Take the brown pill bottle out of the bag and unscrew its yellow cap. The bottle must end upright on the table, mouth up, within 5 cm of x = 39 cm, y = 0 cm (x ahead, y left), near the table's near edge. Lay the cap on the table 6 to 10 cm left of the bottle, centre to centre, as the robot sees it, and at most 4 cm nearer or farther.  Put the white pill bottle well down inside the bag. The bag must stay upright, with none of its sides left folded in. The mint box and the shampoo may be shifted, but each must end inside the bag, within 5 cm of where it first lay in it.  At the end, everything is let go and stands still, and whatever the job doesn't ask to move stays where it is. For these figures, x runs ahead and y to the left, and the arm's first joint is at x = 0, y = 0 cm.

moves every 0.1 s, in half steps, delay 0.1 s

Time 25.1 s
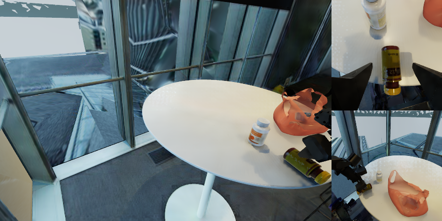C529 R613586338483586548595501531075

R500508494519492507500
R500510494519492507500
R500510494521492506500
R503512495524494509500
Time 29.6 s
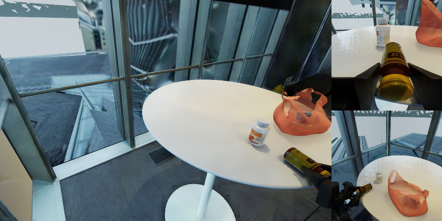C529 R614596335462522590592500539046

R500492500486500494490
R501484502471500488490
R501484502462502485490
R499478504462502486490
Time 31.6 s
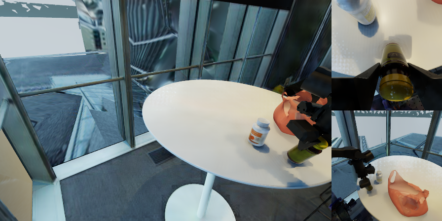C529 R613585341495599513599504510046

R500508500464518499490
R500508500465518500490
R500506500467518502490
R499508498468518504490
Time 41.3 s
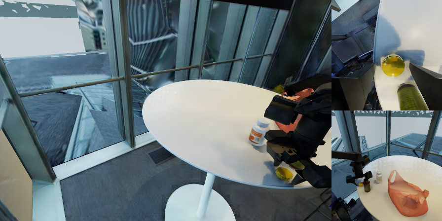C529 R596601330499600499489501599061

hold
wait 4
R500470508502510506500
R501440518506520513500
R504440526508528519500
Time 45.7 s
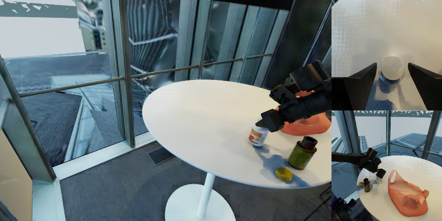C529 R592581370463575555584501555055

R500502500500500500490
R500498500502500499490
R502502499500500500490
R499500498500500500490
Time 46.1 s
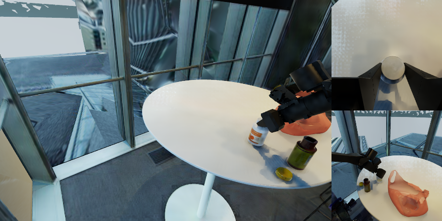C529 R592581370463575555584501555040

R500500500500500500490
R498500501500500500490
R500500500500500500495
R500500500500500500495
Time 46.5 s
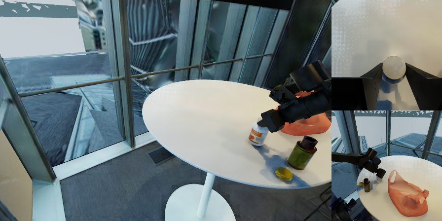C529 R592581370463575555584501555035

R500500500500500500495
R502500499500500500505
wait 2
R525460501500512500500
R549422502500524500500
R568402502501534502500
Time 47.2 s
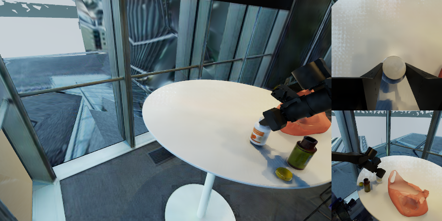C529 R595577370466575556586501551036

R574406502500536500500
R576410502500536500500
R576406502501536502500
R575406500501536502500
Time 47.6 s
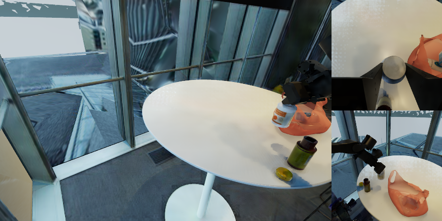C529 R610558371481575563596501528036

R575408500500536500500
R544444501500522500500
R515482500500508500500
hold
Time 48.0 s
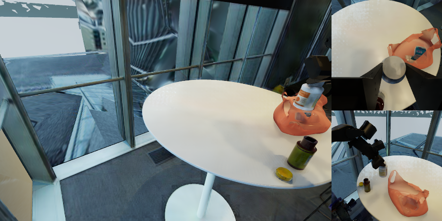C529 R622544371494575566600501508036

hold
hold
hold
R515498516501510504500
R550496554504536511500
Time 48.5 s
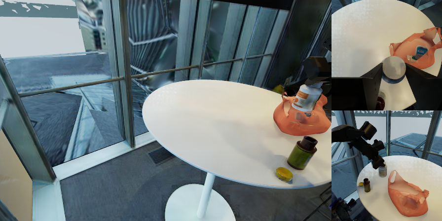C529 R621544371493575566600501509036

R593496593508564519500
R625498608511580522500
R624504591513574521500
R589504558510550514500
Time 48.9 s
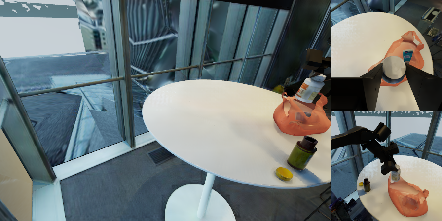C529 R641544389514571568593514466036

R537502524504520507500
R504500505
hold
hold
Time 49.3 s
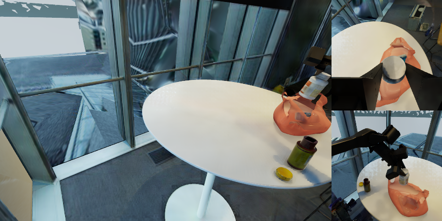C529 R648544394521570568586519453036

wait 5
R501540525498504499500
R504632574489508499500
R508714602481512500500
R510696579483510499500
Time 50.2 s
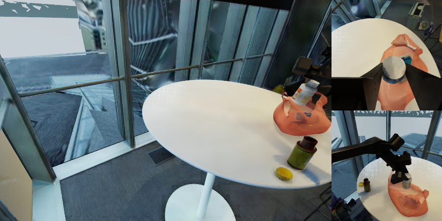C529 R648554400523571566585518451036

R504594532493504498500
R502512508
R500494500
hold
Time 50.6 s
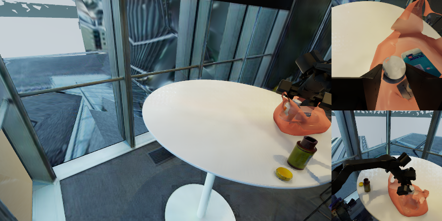C529 R650579409527576559583513446036

hold
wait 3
R500500500500500500517
R502500499500502500517
R498502501498500501511
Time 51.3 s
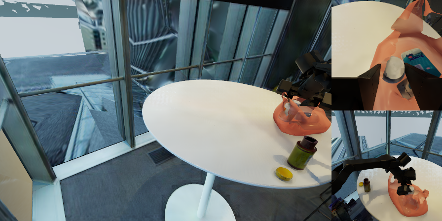C529 R650579409527576559583513446048

hold
hold
hold
hold
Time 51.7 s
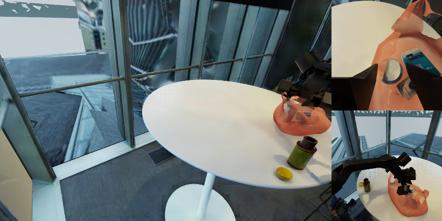C529 R650579409527576559583513446051

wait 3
R496478495504500499500
R495456491506498500500
R491434484508494498500
R488426481509490495500
R482414474510482491500
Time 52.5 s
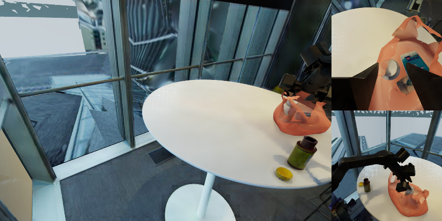C529 R649572408526574562584514447051

R477408467507478489500
R477412465504472486500
R476422463504470484500
R476426463503468482500
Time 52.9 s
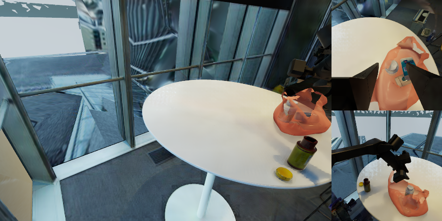C529 R645555402521569569591511461051

R477428465501468483500
R485456479501480489500
R495486491499494496500
hold
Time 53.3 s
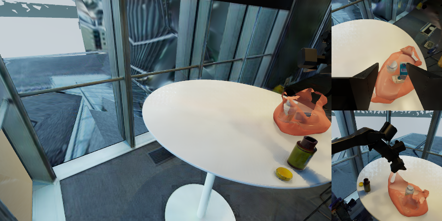C529 R640541396514566574598501481051

hold
hold
hold
hold
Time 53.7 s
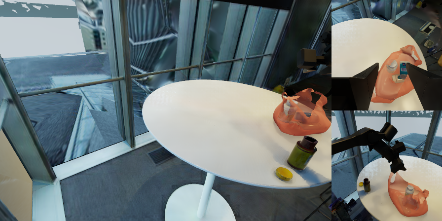C529 R640542396514567573598501480051

hold
hold
hold
hold
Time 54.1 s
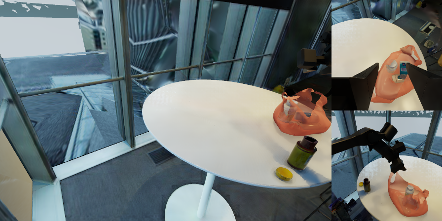C529 R640542396514567573598501480051

hold
hold
hold
hold
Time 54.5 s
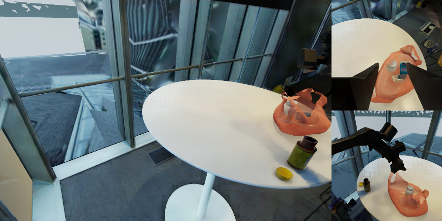C529 R640542396514567573598501480051

hold
hold
hold
hold
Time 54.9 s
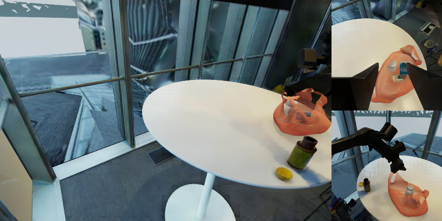C529 R640542396514567573598501480051

done
